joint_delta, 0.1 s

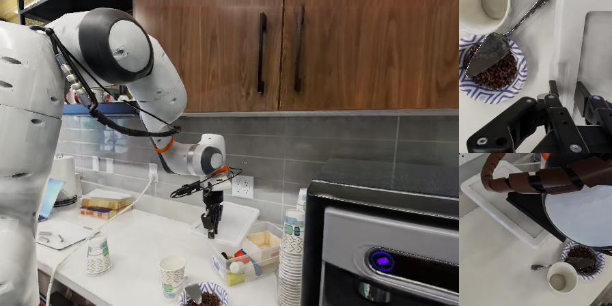R joints -17 12 20 -125 -9 135 86, 551 29 184, -2 -2 -100, 98 21 -2, 22. Camera -63 -418 548, 84 53 -11, 53 -85 2

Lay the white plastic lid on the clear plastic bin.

R515484487468506546687478
